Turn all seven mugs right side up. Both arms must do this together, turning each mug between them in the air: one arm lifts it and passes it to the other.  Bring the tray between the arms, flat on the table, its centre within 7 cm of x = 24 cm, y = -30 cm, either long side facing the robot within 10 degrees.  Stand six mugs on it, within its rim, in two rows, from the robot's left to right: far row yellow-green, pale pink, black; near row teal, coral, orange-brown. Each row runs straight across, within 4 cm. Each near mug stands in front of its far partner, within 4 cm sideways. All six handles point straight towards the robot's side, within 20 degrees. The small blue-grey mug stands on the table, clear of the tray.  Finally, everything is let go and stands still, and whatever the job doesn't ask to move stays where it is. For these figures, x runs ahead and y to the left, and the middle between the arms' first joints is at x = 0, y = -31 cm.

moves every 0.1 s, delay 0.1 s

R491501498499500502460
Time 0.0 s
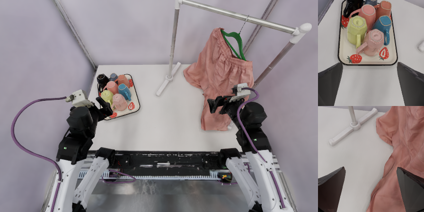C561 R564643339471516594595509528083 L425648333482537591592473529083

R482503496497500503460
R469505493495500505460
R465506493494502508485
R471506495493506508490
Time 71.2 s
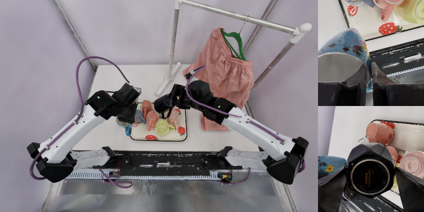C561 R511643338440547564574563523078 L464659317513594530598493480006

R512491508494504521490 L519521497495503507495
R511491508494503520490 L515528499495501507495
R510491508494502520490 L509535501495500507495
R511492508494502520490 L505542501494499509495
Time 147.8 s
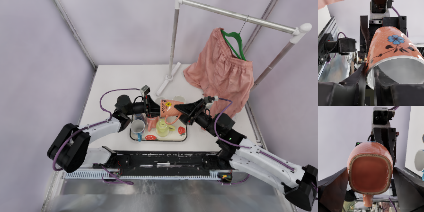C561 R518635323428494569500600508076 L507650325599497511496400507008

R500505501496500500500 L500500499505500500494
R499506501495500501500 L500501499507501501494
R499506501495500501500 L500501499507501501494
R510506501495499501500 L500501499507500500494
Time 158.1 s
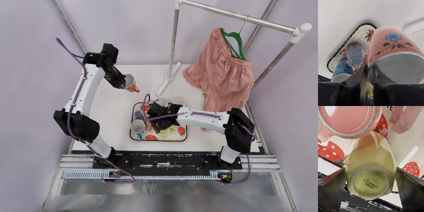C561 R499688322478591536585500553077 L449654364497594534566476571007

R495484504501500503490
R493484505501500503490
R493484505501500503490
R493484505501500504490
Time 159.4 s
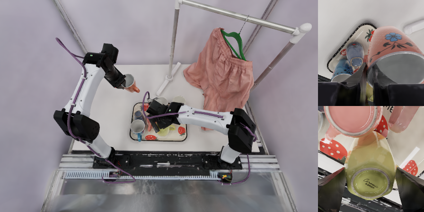C561 R498683322476590536585501553077 L449654364497594534566476571007

R503463495 L509500494500504500494
R504465494 L509500494500504500494
R506463494 L516500488500507500494
R509464493 L523500482500510500494
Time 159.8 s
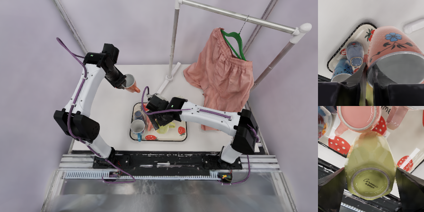C561 R498672322474589537585503553077 L450654364498594534567476570007

R510461493499500497490 L528500477500512501494
R509472493499500497490 L522497480501510500494
R516474492500500497490 L524495479503511500494
R523476491500500497490 L527495476503512500494
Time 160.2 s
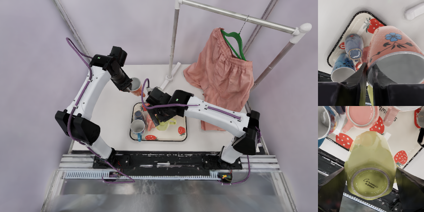C561 R499659322472588538585504553077 L458655359501595532574478563007

R527471492501500498490 L534497471502515500494
R520475495 L528497478503513500494
R526480496503500500490 L527497479503512500494
R533488496504500499490 L527498478503512500494
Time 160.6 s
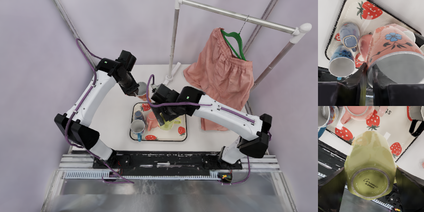C561 R505650319471587539585505553077 L467655351506595532583477552007

R542492496504500499490 L534498474503515500494
R536500498503500497490 L527497479503512500494
R537502499503500497490 L526497480503512500494
R535504499504500497490 L526497480503512500494
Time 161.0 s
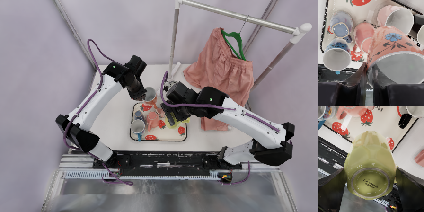C561 R515643317466584543584507553077 L476655344510594531589477539007

R540505499504500497490 L532497476503514500494
R531504500503500497490 L527497479503512499494
R532501500504500498490 L527497480503512499494
R532503500503499498490 L528497482504512499494
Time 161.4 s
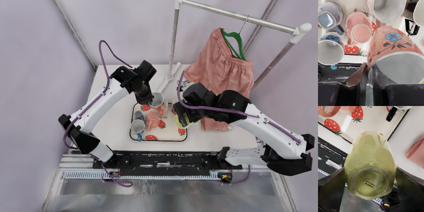C561 R527639315464580548585506553077 L485655337514594530594478526007

R538505499503499497490 L534497478504514499494
R529505500502499497490 L530497482503512499494
R528503499502498498490 L530497484503512499494
R528504499502497498490 L531498487503512500494
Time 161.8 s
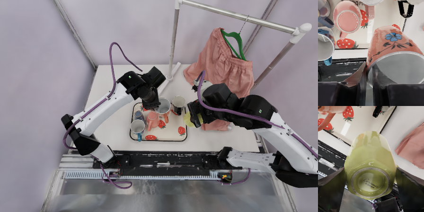C561 R539635313463576553586506551077 L493654330518594528597477513007

R532504500501497498490 L536497483503514500494
R527503500500497500490 L541505481502515502494
R518503501498495501490 L540513482500514504494
R504507504496494501490 L528514490500509504494
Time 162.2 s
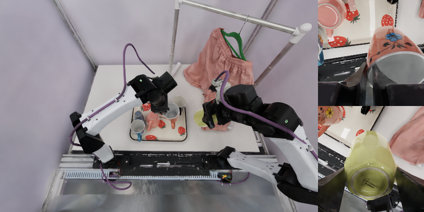C561 R551632312462572558587506549077 L503655324521594526598478499007

R494509505496493500490 L521523497498506507494
R488510507496493499490 L516528501497504509494
R487509508497494499490 L517530504496503510494
R488509509497496499490 L514538502495503511494
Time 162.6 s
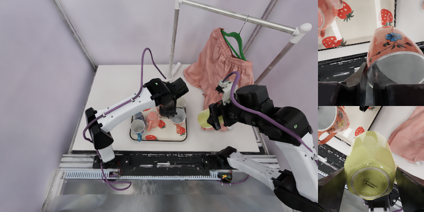C561 R554632310460572557586508551077 L510663323516596521599485494007

R489509510497497499490 L508542501495502511494
R490508510498498499490 L503539500496502510494
R493505509 L502538500498501506494
R495501506 L500540499499501504494
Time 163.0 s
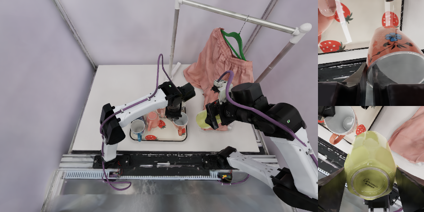C561 R553634312460575553585508553077 L513674324507599516600494493007

R498497503 L498539497500501503494
R499498501 L499532498
L501525500
L501520500
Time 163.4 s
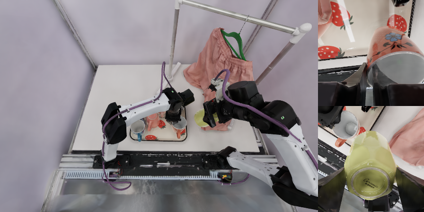C561 R551634314460575553584508553077 L513685323504599514600497493007

L500517499
L498516498
L498513498
L497514498
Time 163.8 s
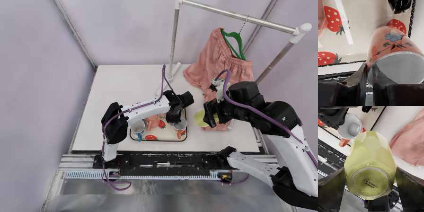C561 R551634313459574554584508553077 L514689324506599515600495493007

L496514497
L495515497500501503494
L494513497500501503494
L495510497500501503494
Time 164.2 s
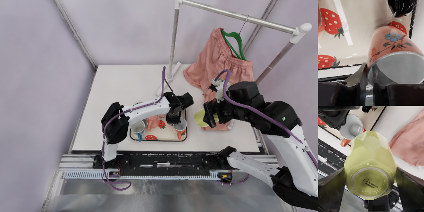C561 R551634313459574553584508553077 L514691324506599515600495493007

L495509497500501503494
L494508497500501504494
L494508496500501504494
L494508496500501504494
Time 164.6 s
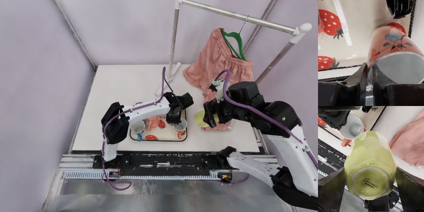C561 R551634313459574553584508553077 L514691324507599515600494493007

L494507496500501504494
L495505497500501503494
L497502499
L498500500
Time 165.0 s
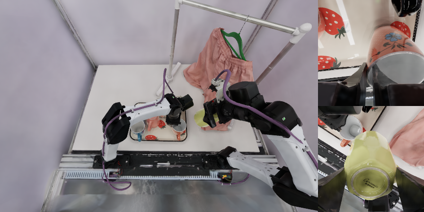C561 R551634313459574553584508553077 L513693323505599515600497492007

hold
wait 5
L499500500500500501518
L499500501500500500518
L499500501500500500516
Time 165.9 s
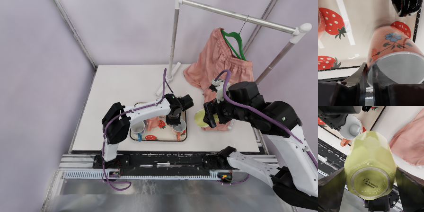C561 R551634313459574553584508553077 L513693323504599516600497492015

hold
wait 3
L500489500
L500478500
L499463500
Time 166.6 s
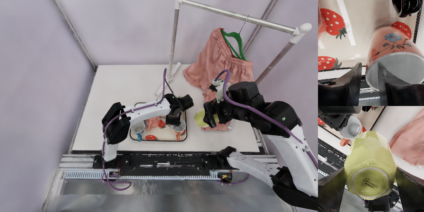C561 R551634313459574553584508553077 L513693323504599516600498491024

L499451501501500497500
L497457499
L488465497502500495500
L483469496505500491500
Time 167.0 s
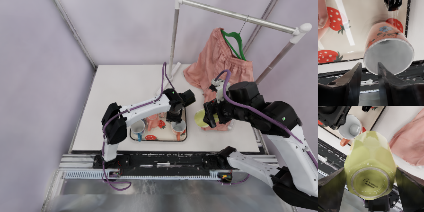C561 R551634313460574553584508553077 L514684324505598517600496491024

L477466497509501485500
L476464499512502479500
R490500505495500505490 L479463505515501475500
R479500509490500510490 L482464509516501473500
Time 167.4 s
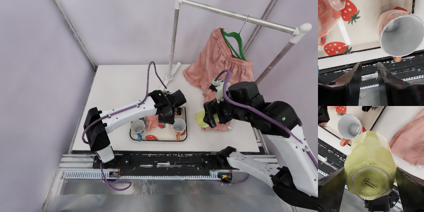C561 R551634313459574553584508553077 L504676320515596522599488489024

R468500513485500516490 L486465509516502472536
R460498517483499520490 L488466508516503472536
R454492518483499524490 L488465507516504472526
R452485518485499527490 L488464507516504471500
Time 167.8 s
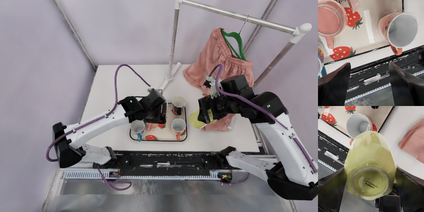C561 R545638317455580540584523548077 L495669321535587536594468486059

R451480516486499529490 L488463506517505471500
R451477515486499529490 L488462505517505472500
R451478515485499529490 L488461504517506472500
R451478515484499529490 L488460504517506472500
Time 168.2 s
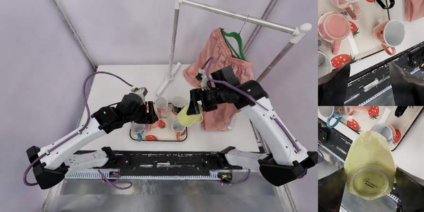C561 R534639323441576527579547540077 L487662322553570548584449480060

R452478515484499530490 L487460503517507472500
R452477515483499530490 L488460501518508473500
R452477514482498530490 L488458499518509473500
R453479513481498530490 L488457497519510473500
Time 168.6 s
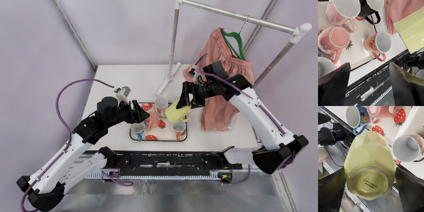C561 R523638330427567517568568528077 L479654324566547558571434473060

R454481512480497529490 L487456495520511473500
R455482510480497529490 L487457493520513474500
R455481509479496529490 L488455490521514475500
R455480509479496530490 L489454487521515475500
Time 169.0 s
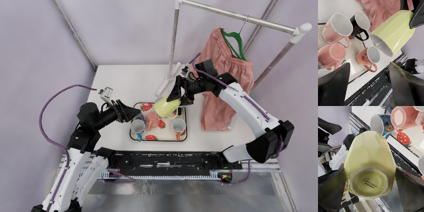C561 R512638337416553509554584511077 L471646327573522565555425463060

R456478507480495529490 L495459484518515480500
R461476506482495528490 L500465482515515485500
R470474503487494524490 L505471482512514491500
R476474501490494522490 L506479484509512495500
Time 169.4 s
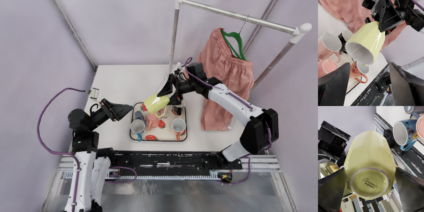C561 R500640343407536503536593492077 L467638327577499564539422451060

R481474499492494519490 L504486488506508497500
R483478498493494517490 L503490491504505499500
R486481497494494514490 L503494494503504499500
R489483496495494512490 L502495495502503500500
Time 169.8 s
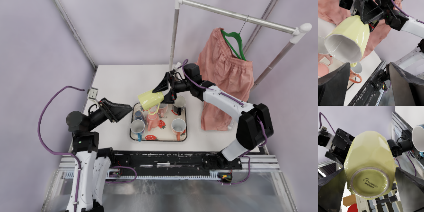C561 R495638346403523502523596483077 L468634325581494559534423445060

R492484496496494511490 L502496497502502500500
R493485496496494510490 L501498498
R493487496496494510490
R494489495497494508490
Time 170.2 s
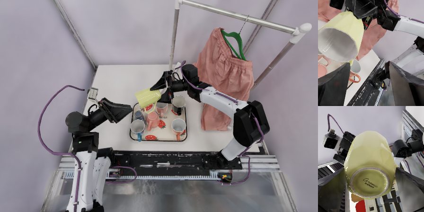C561 R492637347401516500516596478077 L469634324582493556532424443060

R497489494499495507490
R499489493500495505490
R501489492501495504490
R502490492501495504490
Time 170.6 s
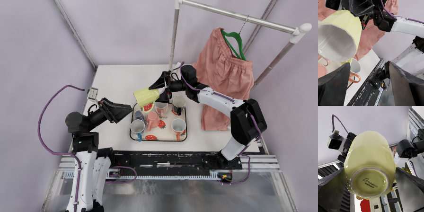C561 R490637348401513500513596475077 L469633324582492556532424443060

R502491492502495503490
R502491492502495503490
R502493493502496503490
R501494495501497502490
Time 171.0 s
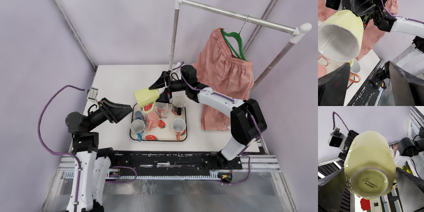C561 R490636347401511497512596476077 L469633324582492556532424443060

R501496497
R500498499
hold
hold
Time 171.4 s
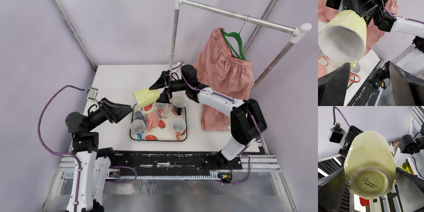C561 R491635346401510495511597477077 L469633324582492556532424443060

hold
L501502506500503498500
L503504512501505497500
L512504518501505497500
L518504520501504497500
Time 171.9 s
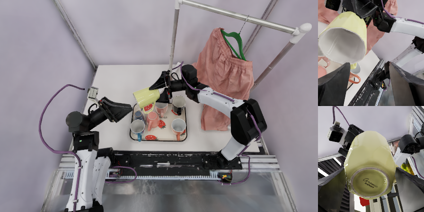C561 R491635346401510495511597477077 L469634325583492555530424443060

L519499515503503498500
L516496514505499499500
L512495515505496499500
L512495514505496500500
